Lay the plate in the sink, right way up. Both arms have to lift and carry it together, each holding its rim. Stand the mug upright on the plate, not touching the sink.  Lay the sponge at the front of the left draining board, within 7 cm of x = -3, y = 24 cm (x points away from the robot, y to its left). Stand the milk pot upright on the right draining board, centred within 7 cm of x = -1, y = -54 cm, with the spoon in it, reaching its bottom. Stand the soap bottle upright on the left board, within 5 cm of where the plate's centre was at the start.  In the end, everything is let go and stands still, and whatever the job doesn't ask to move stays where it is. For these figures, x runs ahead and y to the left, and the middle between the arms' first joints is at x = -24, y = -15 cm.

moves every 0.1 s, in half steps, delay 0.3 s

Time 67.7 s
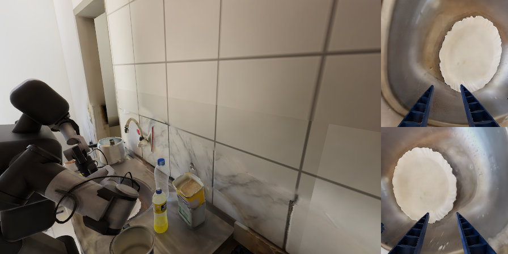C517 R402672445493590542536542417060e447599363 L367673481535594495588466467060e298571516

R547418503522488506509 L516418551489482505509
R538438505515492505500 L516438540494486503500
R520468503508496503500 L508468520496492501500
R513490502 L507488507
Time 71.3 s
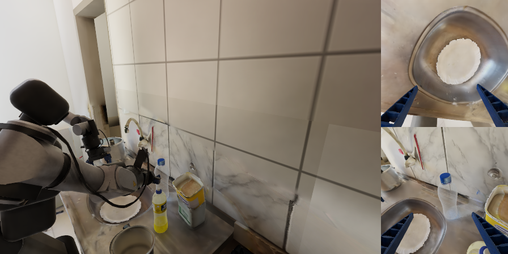C517 R458615430511535593598512484100e427543324 L370650493530595489594469487101e290556512

R516576421499486490500e525542506
R499566432496486493500e518534505
R494544456496490496500e511522503
R498520483e506510503
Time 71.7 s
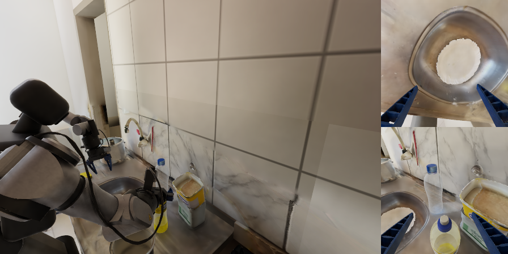C517 R467628415506530595600502493100e433551325 L370650493530595489594469487101e290556512

hold
hold
hold
hold
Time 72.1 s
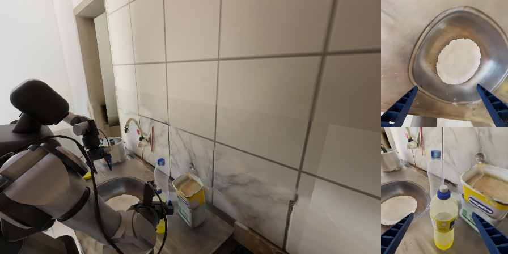C517 R466633410503531595600500497100e434554325 L370650493530595489594469487101e290556512

L488504517498488504500e492500497
L453514561491452511500e466500488
L402526615481408521500e433496473
L342534650474372528500e415490457
L288528660472350529500e407480440
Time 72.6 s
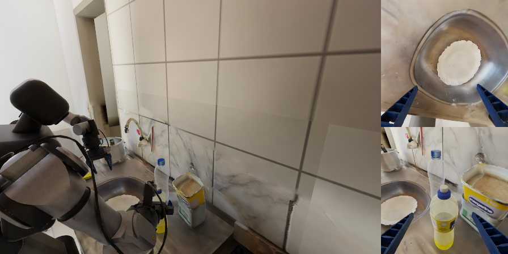C517 R466633410503531595600500497100e434554325 L366651499529595490596472502101e285555510

L246512645477342528500e411468427
L228488618484346524500e424460420
L243468584492364518500e443456422
L289460551498394513500e463462435
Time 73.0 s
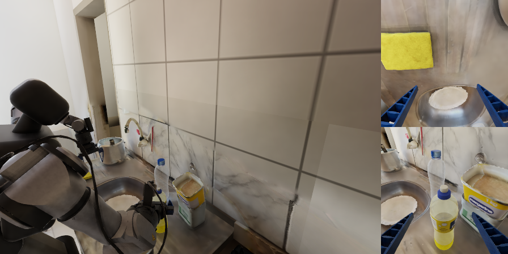C517 R466633410503531595600500497100e434554325 L326655531517598496545496589101e270551500

L368470523500436508500e481474460
L448488506501476504500e495490486
L492500497
hold
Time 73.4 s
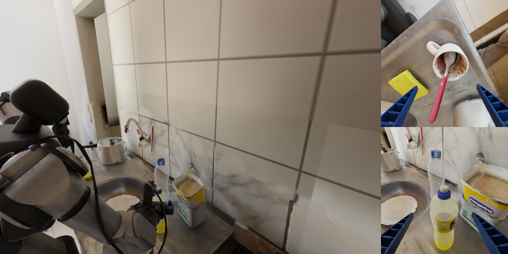C517 R466633410503531595600500497100e434554325 L283648543508600503469500595101e260545488

hold
hold
R501506510 L500512500
R501514518 L503524500
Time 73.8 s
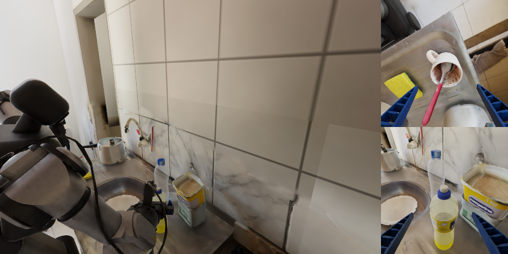C517 R466633410503531595600500497100e435555326 L282648543508600503467499594101e260544487

R502518523 L504532499
R504516524 L501530499
R502514523 L501530499497498500500
R504514521 L503530500
R504514521 L504530499
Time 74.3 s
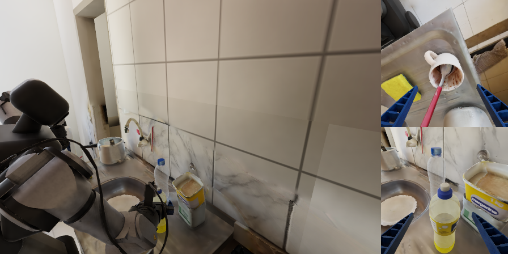C517 R466637414502531595600500498100e437557327 L283653543508600504467499594101e261545489

R504514521 L504530499
R502508514 L504530499
R503504509 L504530499
R504502507 L503530497
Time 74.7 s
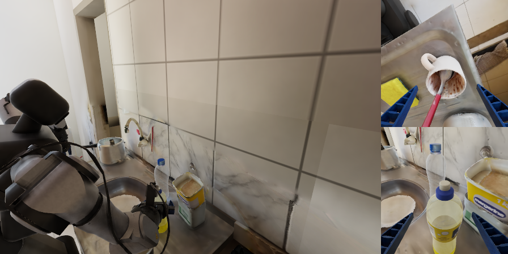C517 R466640418502531595600500498100e438560328 L283659544508600503466500594101e262547492

R503504509 L503530497
R503504509 L504524499e515506516
R501504507501500501500 L504518499e514504514
R504500504 L500518497
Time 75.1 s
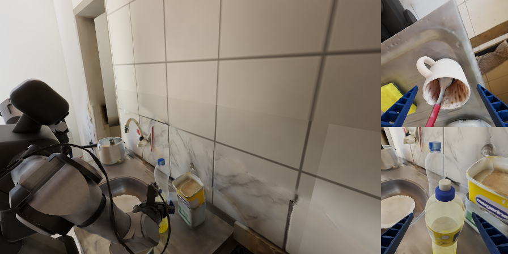C517 R466641419502531595600500498100e439562329 L284665544508600503466500594101e264549495

L500518497499498501500
L503514500
L503510500
R500498503500500500460 L500506500500502500460
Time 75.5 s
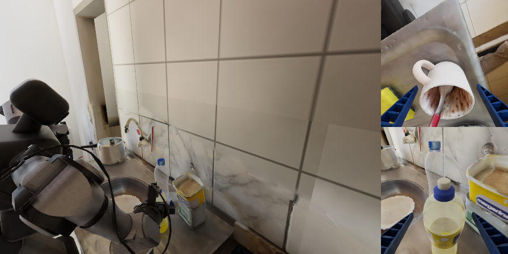C517 R467642420502531595600500498100e440563329 L285668544508600503465500594101e266550497

R499498501500500500460 L499504499500502500460
R500500500500500500460 L499502499500500500460
R500500500500500500460 L501502499499500501460
R500500500500500500460 L501502499499500501460
